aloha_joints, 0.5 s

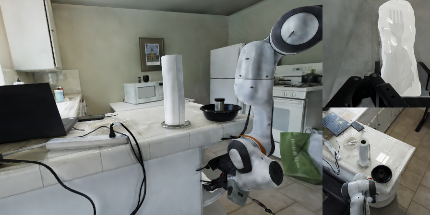R joints 13 54 -3 -120 -150 131 -1, 577 19 21, 78 -26 -57, -32 -95 0, 53. Camera 243 692 539, 65 -73 -19, -75 -66 -7
[0.223, 0.948, -0.056, -2.101, -2.623, 2.281, -0.020, 0.61]

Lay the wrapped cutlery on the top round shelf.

[0.223, 0.948, -0.056, -2.102, -2.623, 2.281, -0.020, 0.83]
